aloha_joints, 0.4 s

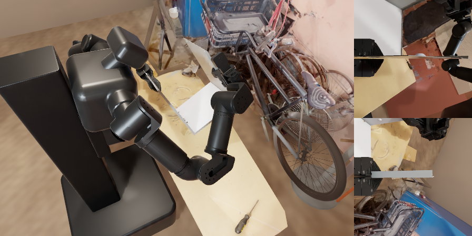R joints -39 -38 22 -121 -15 34 70, 466 -6 381, 15 87 -48, 90 8 43, 3. L joints 37 50 11 -108 23 -40 -63, 243 185 181, 19 -96 -22, -90 -8 -43, 3. Camera -76 -739 1114, 27 58 -77, 91 -42 0
[0.641, 0.880, 0.196, -1.880, 0.401, -0.700, -1.091, 0.03, -0.685, -0.665, 0.387, -2.108, -0.254, 0.598, 1.221, 0.03]

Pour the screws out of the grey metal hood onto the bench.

[0.608, 0.873, 0.163, -1.813, 0.451, -0.749, -1.131, 0.00, -0.781, -0.633, 0.461, -2.110, -0.223, 0.692, 1.228, 0.00]
